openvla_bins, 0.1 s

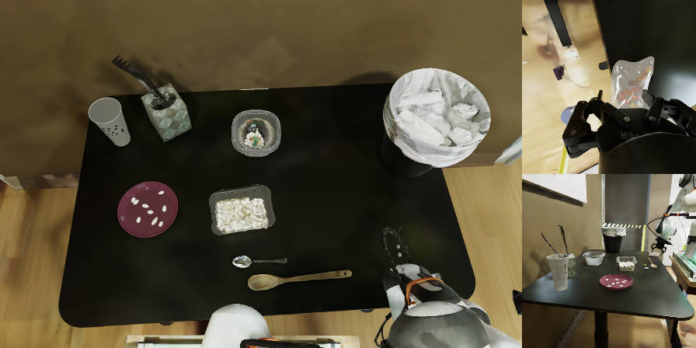R 438 360 1083, 5 19 98, 17 -97 18, 88. Camera 1137, 0 -45 -89

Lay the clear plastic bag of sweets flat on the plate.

128 127 130 123 127 128 255
